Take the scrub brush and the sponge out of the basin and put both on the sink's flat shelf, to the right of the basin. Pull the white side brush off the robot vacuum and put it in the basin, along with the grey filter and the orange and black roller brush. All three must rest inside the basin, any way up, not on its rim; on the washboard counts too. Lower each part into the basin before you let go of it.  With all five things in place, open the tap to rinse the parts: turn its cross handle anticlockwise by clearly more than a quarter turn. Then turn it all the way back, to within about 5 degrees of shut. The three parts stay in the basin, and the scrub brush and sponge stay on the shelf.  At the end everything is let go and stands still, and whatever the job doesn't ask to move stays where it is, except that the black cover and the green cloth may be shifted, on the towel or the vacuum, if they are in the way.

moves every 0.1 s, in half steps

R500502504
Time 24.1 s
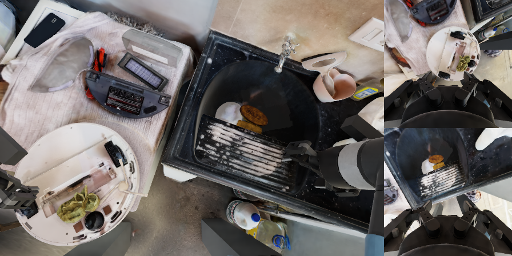C575 R578627253499600501576501436085 L427626250499600499575500433085

R505506514500492500500
R510516529500484500500
R518526549500474500500
R523540570500462500500
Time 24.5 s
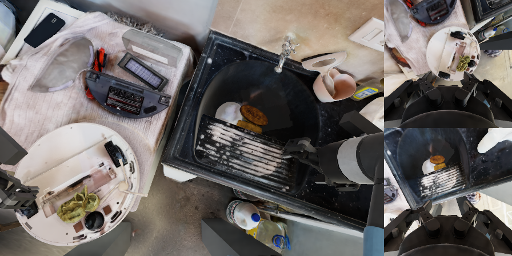C575 R579628256499600501580501440085 L427626250499600499575500433085

R531554590500452500500
R534568606500442500500
R539586619500432500500
R540602631500424498500
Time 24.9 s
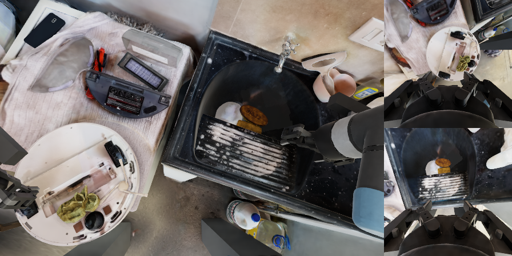C575 R583636268499600501591501459085 L427626250499600499575500433085

R541620639500418498500
R541636643500412498500
R539652641500408498500
R537666640500406500500
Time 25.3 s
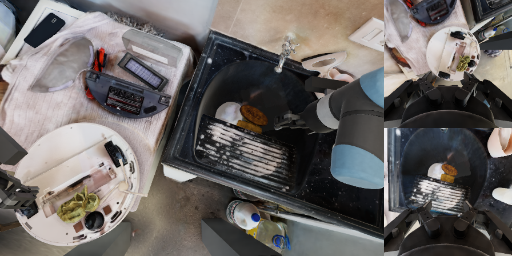C575 R588651285499600501600501493085 L427626250499600499575500433085

R532678632500404500500
R528688624500404500500
R523696613500404500500
R518700601500406498500
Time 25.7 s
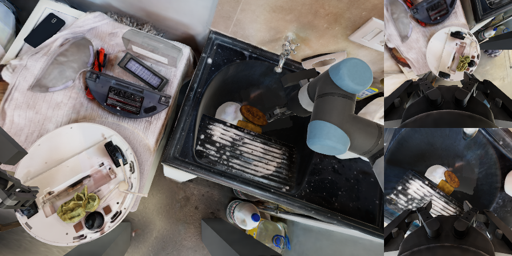C575 R592672300499600500595500532085 L427626250499600499575500433085

R513698587500410498500
R508694574500414498500
R505686560498420498500
R500672548498426500500
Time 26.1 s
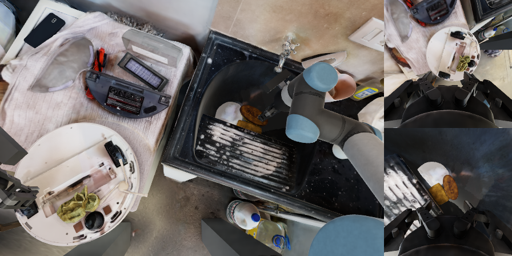C575 R594695310500600501577500564085 L427626250499600499575500433085

R499656536498434500500
R496634526498444500500
R495608516500456500500
R495580510500468500500
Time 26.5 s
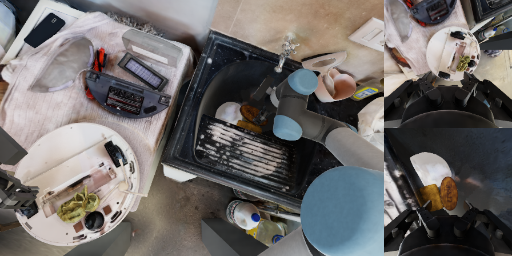C575 R594711314500600500559500580085 L427626250499600499575500433085

R494552504500480500500
R496532502500488500500
R496518500498494500500
R496510498
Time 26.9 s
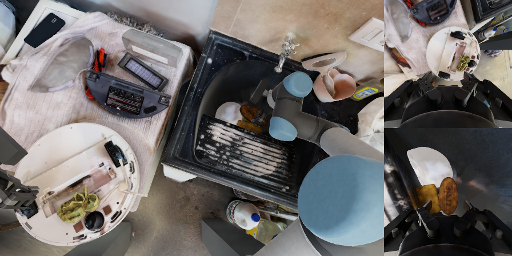C575 R594716314500600500554500584085 L427626250499600499575500433085

R496506498
R498506498
R498504498
R498504498
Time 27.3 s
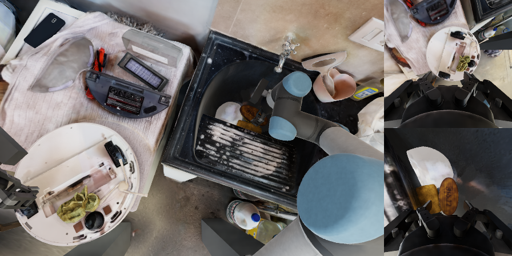C575 R593716314500600500554500584085 L427626250499600499575500433085

hold
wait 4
R502522502
R502566506502496500500
R502588506
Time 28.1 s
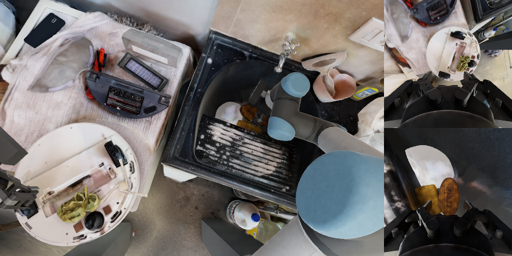C575 R593719314500600499553501585085 L427626250499600499575500433085

R502578506
R502556504
R502532502
R502516502
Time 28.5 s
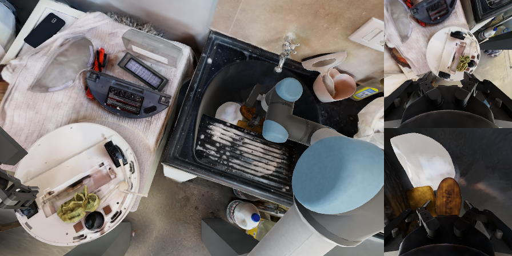C575 R593727315500600500552500585085 L427626250499600499575500433085

R500506502
hold
R500496502
R500494500
R500494500
R502494500
R502494500
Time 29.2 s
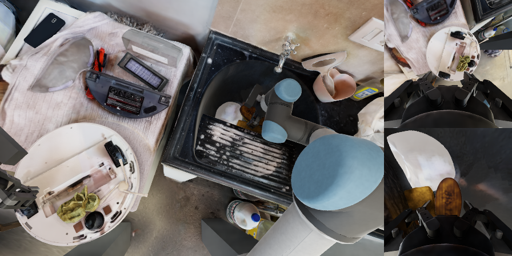C575 R593728315500600500552500585085 L427626250499600499575500433085

R502494500
R500496500
hold
hold
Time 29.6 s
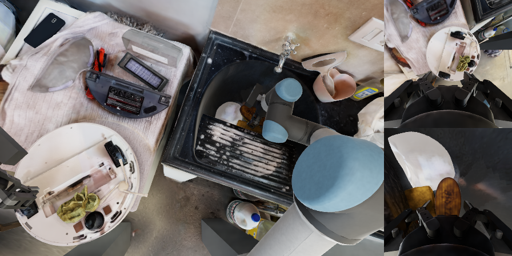C575 R594728315500600500552500585085 L427626250499600499575500433085

hold
hold
R500502500500500500460
R500502500500500500460
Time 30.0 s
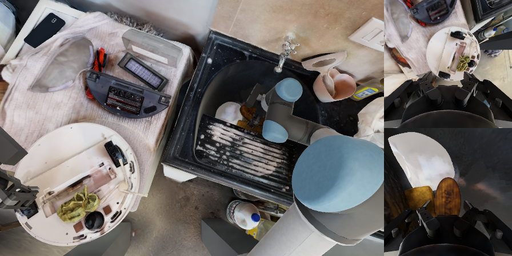C575 R594727315500600500552500585085 L427626250499600499575500433085

R500502500500500500460
hold
R500502498498500500460
R500502498498500500460
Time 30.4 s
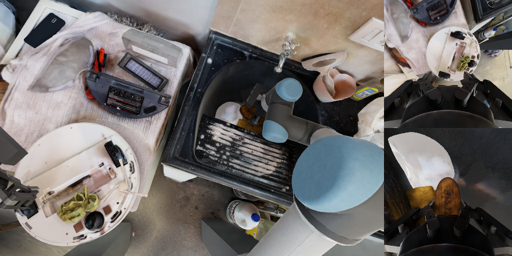C575 R594727315500600500552500585061 L427626250499600499575500433085

R500502498498500500460
R500502498498500500460
hold
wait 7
R500454500
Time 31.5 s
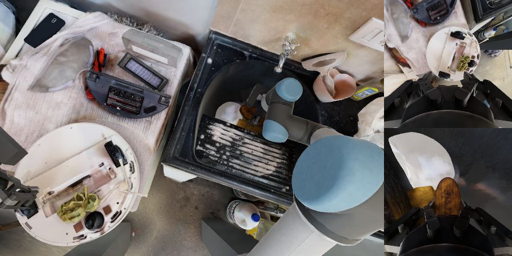C575 R594727315500600500552500585062 L427626250499600499575500433085

R500408500
R505368488500504500490
R510342475500508500490
R522344442500522500490
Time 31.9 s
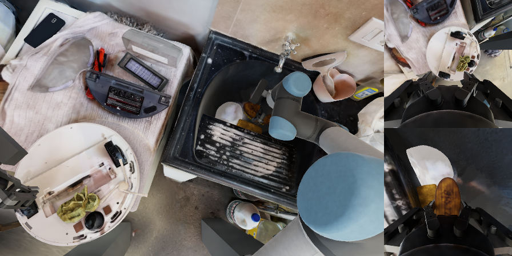C575 R594714314500600500553500585062 L427626250499600499575500433085

R533354413500538500490
R543368386500550500490
R550380368500558500490
R540412395500546500490
